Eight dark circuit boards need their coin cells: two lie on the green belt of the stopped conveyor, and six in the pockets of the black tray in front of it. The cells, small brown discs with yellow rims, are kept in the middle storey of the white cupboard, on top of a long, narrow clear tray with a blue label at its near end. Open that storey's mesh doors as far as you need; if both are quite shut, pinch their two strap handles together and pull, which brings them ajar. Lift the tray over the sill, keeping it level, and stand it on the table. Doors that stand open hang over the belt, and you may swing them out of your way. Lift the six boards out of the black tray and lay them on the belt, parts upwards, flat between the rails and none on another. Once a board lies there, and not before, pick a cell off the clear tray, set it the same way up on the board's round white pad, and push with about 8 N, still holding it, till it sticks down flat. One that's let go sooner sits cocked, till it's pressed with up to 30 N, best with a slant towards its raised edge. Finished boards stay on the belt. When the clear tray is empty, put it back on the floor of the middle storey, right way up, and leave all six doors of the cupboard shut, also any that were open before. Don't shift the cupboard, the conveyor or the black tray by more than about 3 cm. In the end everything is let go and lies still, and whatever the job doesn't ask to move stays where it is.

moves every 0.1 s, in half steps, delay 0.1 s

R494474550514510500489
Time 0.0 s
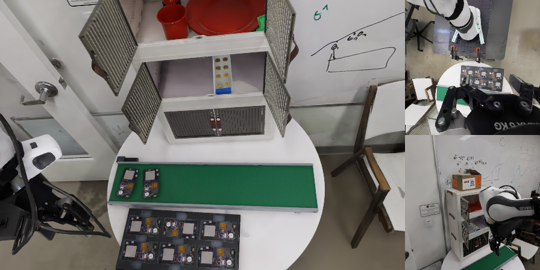C557 R413643288519594470402520501087e439566196

R486450598530520501489
R483426642541528501480
R483410664545532502489
R480406673545534499479
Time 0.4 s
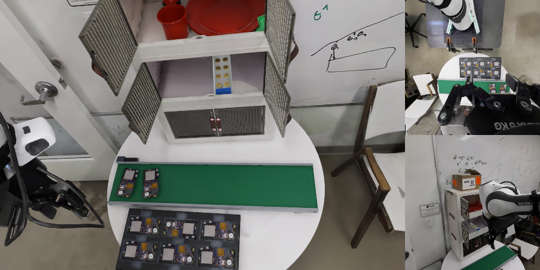C557 R411637300515597483402517512070e439565198

R479408674545536499489
R477410676545536499478
R476410677544536501488
R477410676544536501478
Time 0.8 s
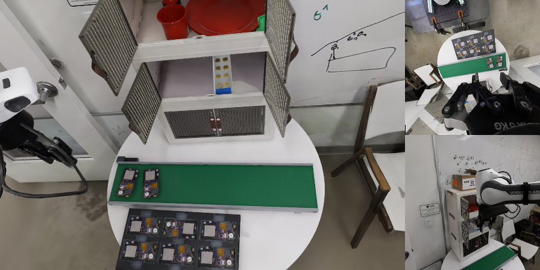C557 R408624324513599506406510532049e437564206

R477410676545536502487
R477410679545536502478
R476410677545536502487
R476410677545534502478
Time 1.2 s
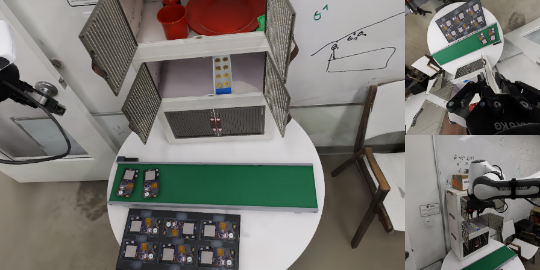C557 R405611349516595528413500550027e436563217

R475410679545534505486
R479426674541532506480
R480442670537528508488
R487482649524520507492
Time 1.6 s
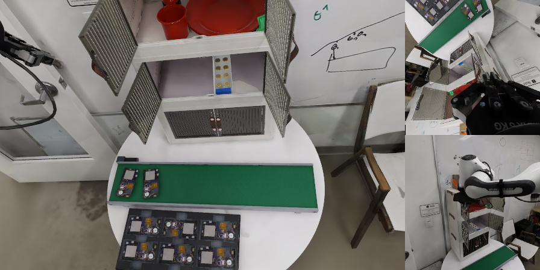C557 R402599372522586547422487561006e437564232

R489514629514512508500
R492540609506506506500
R493550596503504506500
R491532567
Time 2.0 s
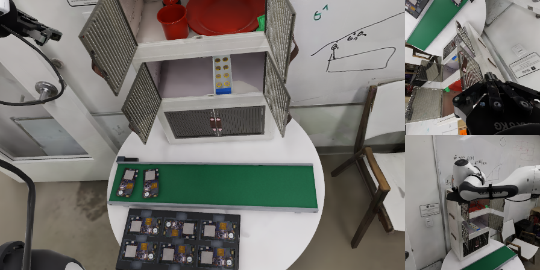C557 R402602389524582552427480565000e439568247

R491514544
R510496521
R527488507
R545486499
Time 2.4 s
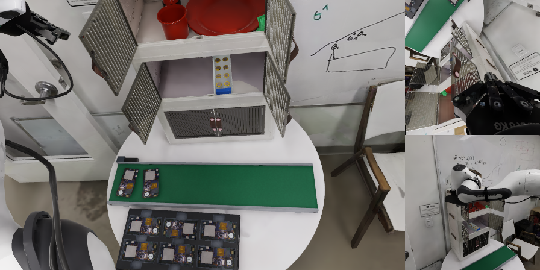C557 R402606395523583552427479565000e440571254

R559490493
R566492486500494497500
R568496476499490496500
R577498469497482492500
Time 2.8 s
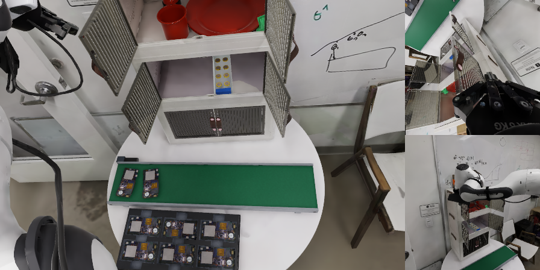C557 R408605397523582553428478565000e441570252

R589498463496474490500
R608500466494464486500
R625500471494456483500
R633500487495450482500
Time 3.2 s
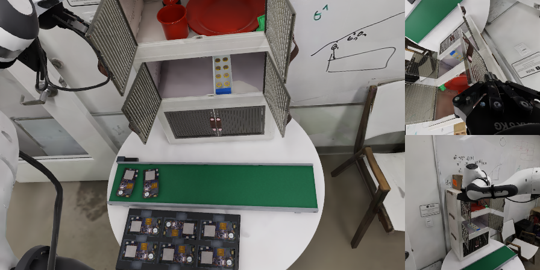C557 R420605395518582554419482555000e443567246

R634502499495448482500
R626502519495448482500
R617502535497448483500
R599502556497446483500
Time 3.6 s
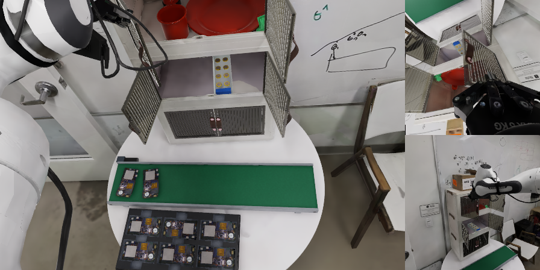C557 R440604397512582556407490534000e446566243

R586502578498446484500
R569498595500454489500
R557498605500462492500
R543498603500474497500
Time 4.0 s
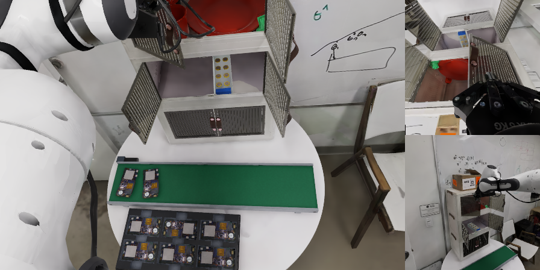C557 R454605405507582557401499513000e451569249

R533498596497484500500
R523496583497490500500
R515494573497492500500
R509494551499494499500
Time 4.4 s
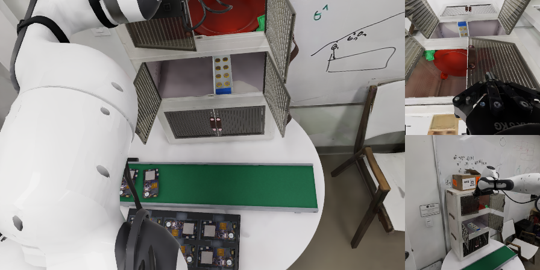C557 R459606417502581558400499506000e456575261

R509494534
R509494525499496496500
R507494524497498494500
R507496518497498494500
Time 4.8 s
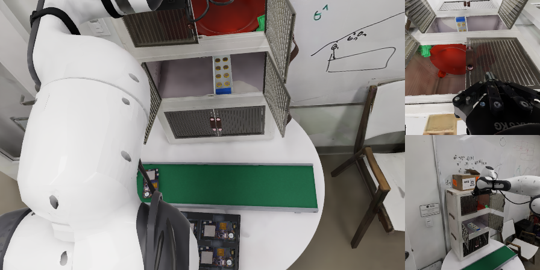C557 R459605422501581559400498505000e457579267

R506498514496498496500
R507500510
R509500506
R508500489
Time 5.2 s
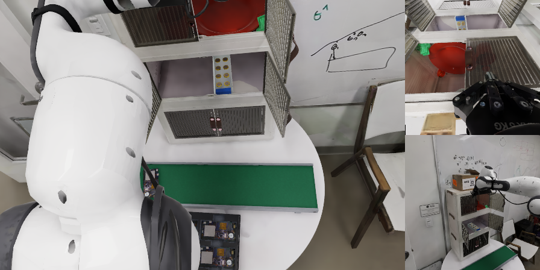C557 R459605424501581558400498504000e457581269

R508500474
R506500456
R505500438
R506500419
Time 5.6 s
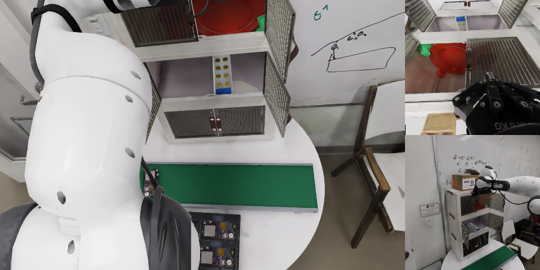C557 R459605423501582558400498504000e457580268

R503500408
R502502421
R500506439
R499508458
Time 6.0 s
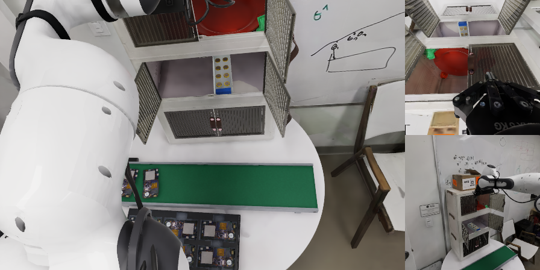C557 R459604415502582557400500504000e456575260

R500510472
R501510479
R501508482
R501504482
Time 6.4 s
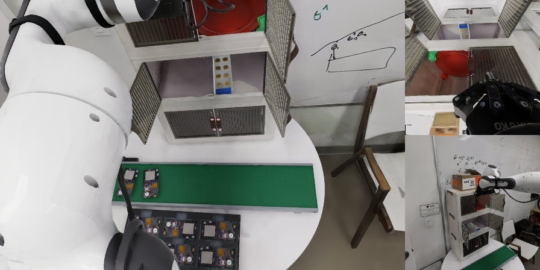C557 R459604412502582557400500504000e455573257

R500502486
R497500492
R494500497
R496502501
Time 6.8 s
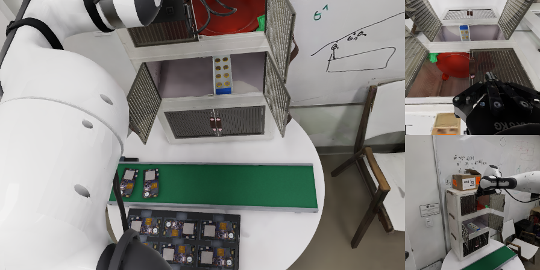C557 R460605410502582557400500504000e455571255

R499502504
R500500506
R501500504
R500498506
R500498506
R500498506
R500498506
R500498506
R542476485503488497500
R586454466506478491500
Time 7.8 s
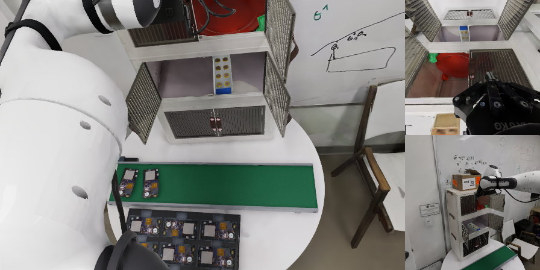C557 R460605410502582557400500503000e455571254

R626434444508472489500
R645422428508470486500
R641424414507468484500
R633430409507466484500
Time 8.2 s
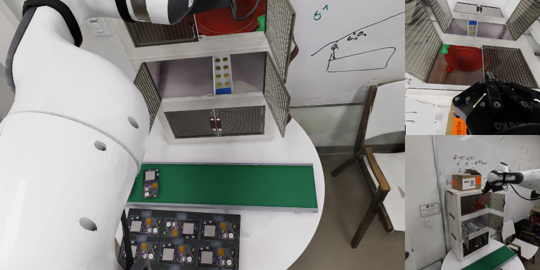C557 R478596405497579562401505490000e457570250

R629434407507466484500
R629436407508466486500
R630448412508466486500
R633458417510464487500
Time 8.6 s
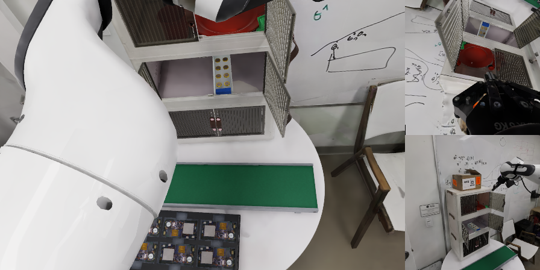C557 R500585392493575566404513474000e459568244

R635484433508462489500
R638506447508460489500
R635536470507460490500
R633558489506462491500
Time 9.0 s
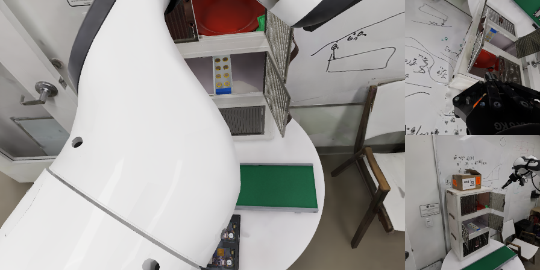C557 R521582381486572568411522459000e465568243

R615576517506466494500
R597582535504470496500
R560578556501478499500
R534568566500486500500
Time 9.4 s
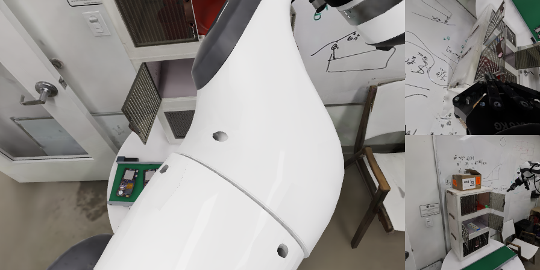C557 R539593381479571568420527447000e477575248

R513560573499492501500
R503554575
R501536557
R506522537
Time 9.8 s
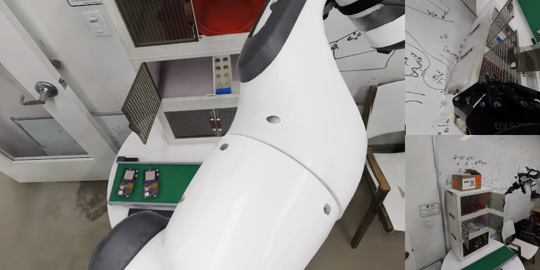C557 R540602390474569567422526443000e483581255

R492510517497502494500
R476504505497502494500
R460504498494502494500
R445508491494502494500
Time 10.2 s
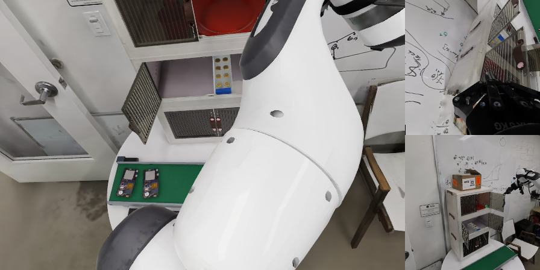C557 R539603393473568568422526443000e484583257

R439510483493508496500
R435512476493512499500
R425512472492520503500
R415512467489528509500
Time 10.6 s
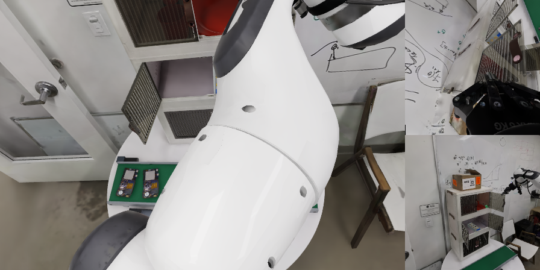C557 R532603394474568568422528443000e479579255

R398512471487536513500
R384514474488542516500
R372514485490548519500
R370516494490552519500
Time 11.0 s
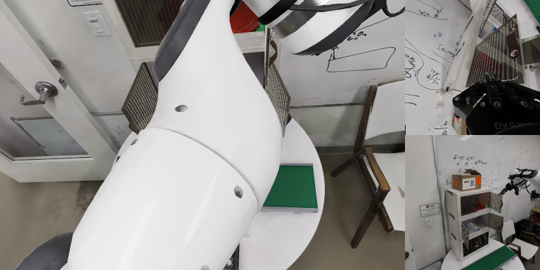C557 R519603394480569570413521455000e469572249

R374516509490554519500
R383518520490554519500
R399516538490554519500
R410514555493554518500
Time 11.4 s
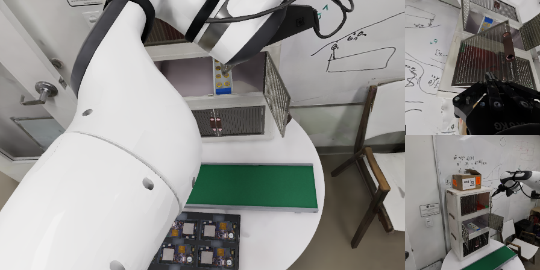C557 R499603399489569572403510476000e460568245

R428512572493548516500
R438510590496542513500
R459508597499528510500
R476504602499518507500
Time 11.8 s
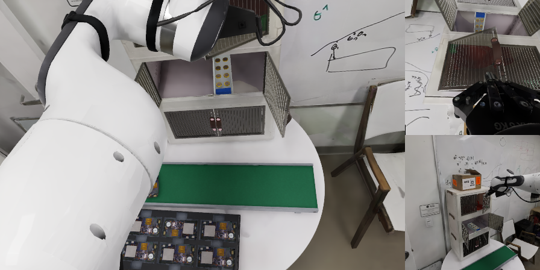C557 R486604408500571571400502497000e457569249

R496502591500510503500
R504502579499508501500
R508502555
R505502535
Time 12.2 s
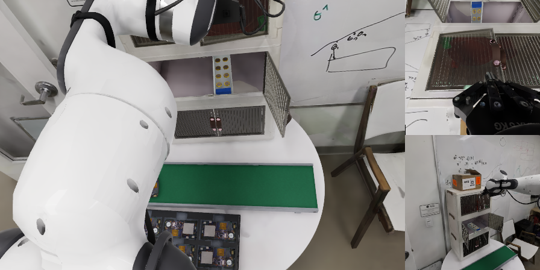C557 R483604419501570572400500501000e460574258

R505500527
R503500523496504499500
R502502518496504499500
R503504514494504497500
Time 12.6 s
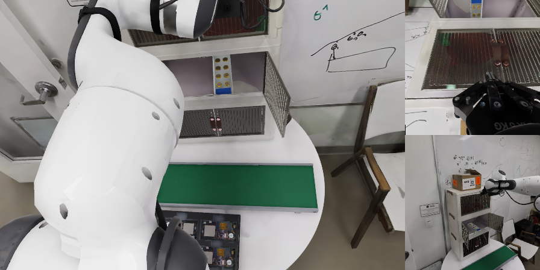C557 R483604423500569572400499502000e462576261

R503506511494504497500
R503506511494504497500
R501506484496504499500
R501506459497504497500
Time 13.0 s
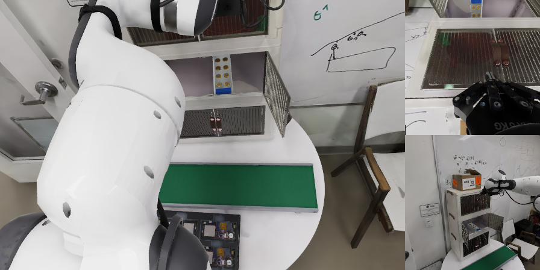C557 R483604423500570572400499501000e462576261

R499506429
R498506401
R499504410
R497504425
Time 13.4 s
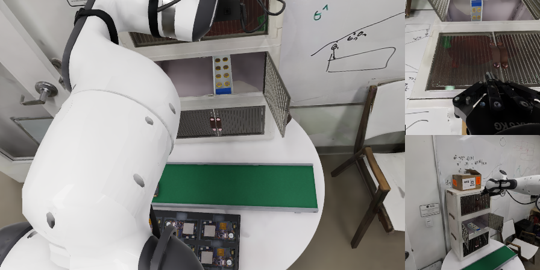C557 R484604419501570572400499503000e460574258

R495508448
R495510465
R497512475
R498510479
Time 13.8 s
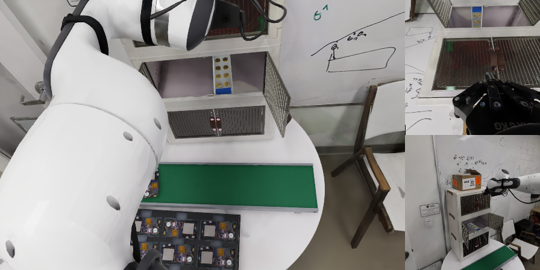C557 R483603413502570571400500503000e458571253

R498508479
R498504484
R497500489
R497500497
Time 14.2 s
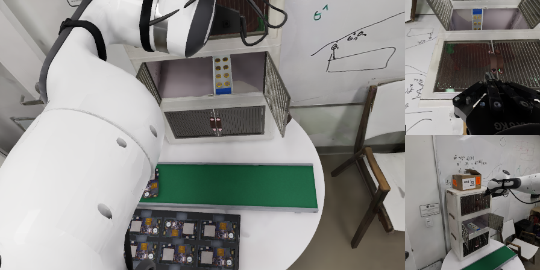C557 R483605411502570571400500503000e457570251

R499500501
R500500506
R500500506
R500500506
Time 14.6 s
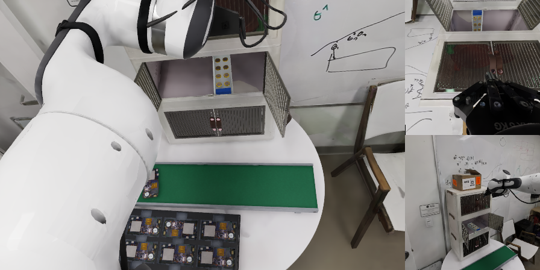C557 R483605410502571571400500503000e457569250

R500500506
R500500506
R500500506
R500500506
R500500506
R497512506499502501500e502504507
R492546506496504501500e499504510
R480598500490506502500e496506513
R466660492484510499500e489506517
R450716474479514499500e482506519
R436756452474514495500e475506520
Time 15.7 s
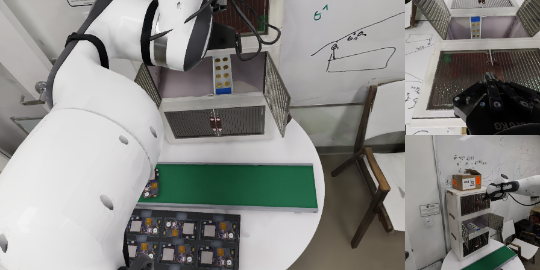C557 R480619410502574567400499504000e456570252

R450690454482512496500e478504512
R442700430482510493500e472502509
R436716399479510493500e468500505
R418750357476508493500e459500505
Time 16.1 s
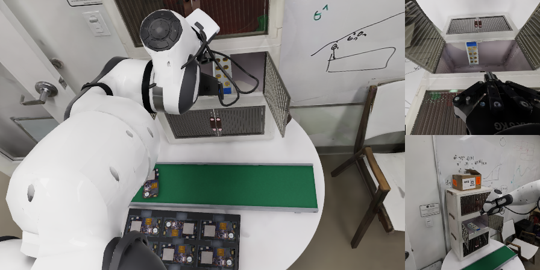C557 R471653404506581558400501508000e453572256

R433690382483506495500e468498502
R424690357483504497500e465500502
R424684332482502499500e462498499
R415692292480502500500e456498496
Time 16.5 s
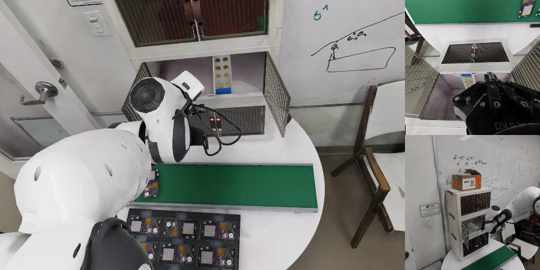C557 R459686385509587549401505509000e448573258

R434638336486500503500e467496493
R433624324486500506500e466496492
R439606319485500507500e466496489
R439600304483502509500e464496488
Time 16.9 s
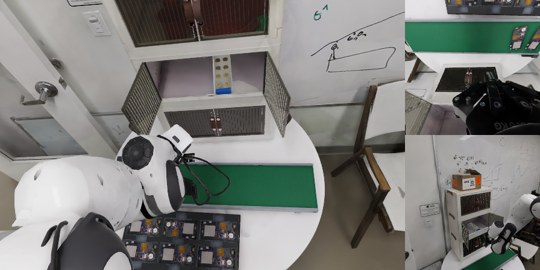C557 R449711359507591541400505508000e443573259

R440586309485502510500e464496488
R454562338487500507500e470496488
R470536387492502506500e477496489
R482514435496504504500e487496490
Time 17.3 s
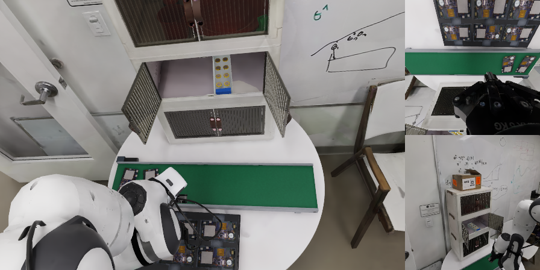C557 R441724333504594534400502507000e438573258

R488502472
R490498490
R493496496
R494496497
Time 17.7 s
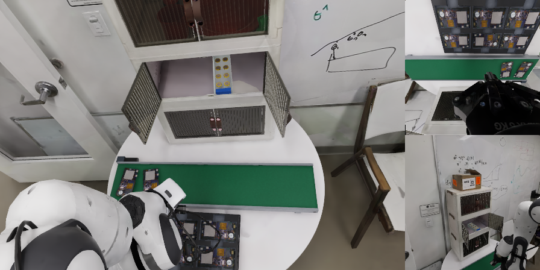C557 R440726328504594533400501507000e437573258

R493496496
R493496496
R494496494
R496496496
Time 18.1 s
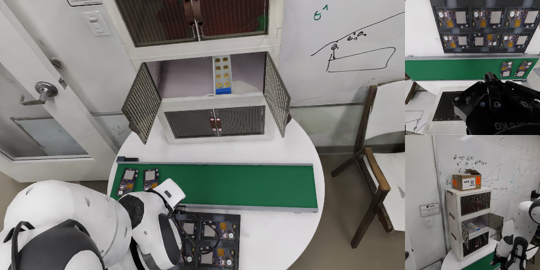C557 R439726328504594533400501509000e436573258

R499496496
R499496499
R500496500
R500496500
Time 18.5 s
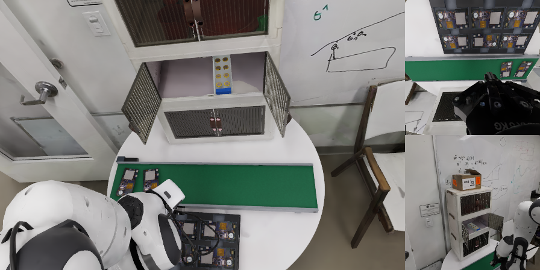C557 R439726327504595532400501509000e436573257

hold
hold
hold
hold
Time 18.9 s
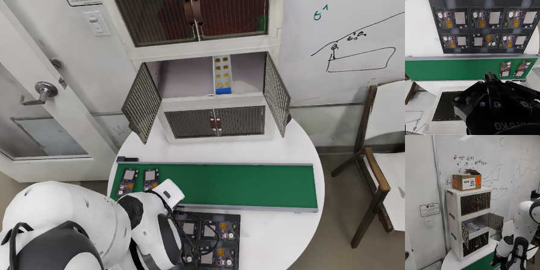C557 R439725328503594533400500509000e436573257

hold
hold
hold
hold
hold
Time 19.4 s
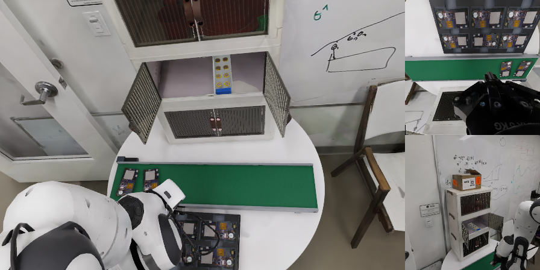C557 R439725327503594533400500509000e437573257

hold
hold
R470530488494470497514
R440560476487444493513
R423586467484422490523
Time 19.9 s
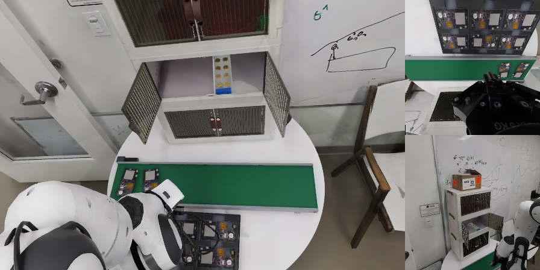C557 R437726326501595532400500502008e437573258

R417606470483412486513
R415618473481408485525
R411626477481406485516
R409630476481406485526
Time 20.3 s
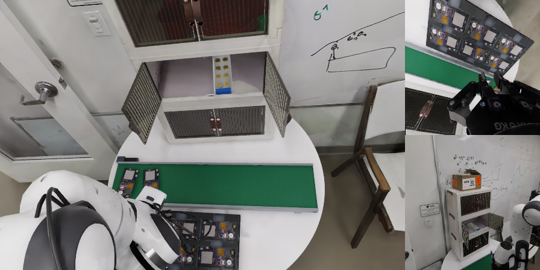C557 R424737319494597522408504460029e436578266

R408630477480404486519
R409630476481404488523
R406630476480404489514
R406630476480406489525
